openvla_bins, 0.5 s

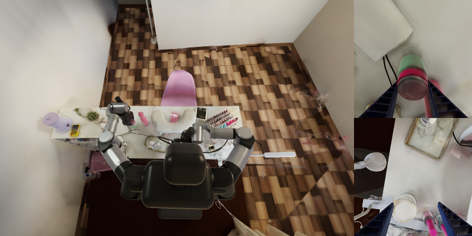R 37 204 1107, -37 41 83, -17 -91 37, 74. L -393 36 1226, 1 38 93, 27 -89 36, 49. Camera 1234, -1 -38 -92

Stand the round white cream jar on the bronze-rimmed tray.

146 142 135 128 125 122 206 128 128 128 128 128 128 91
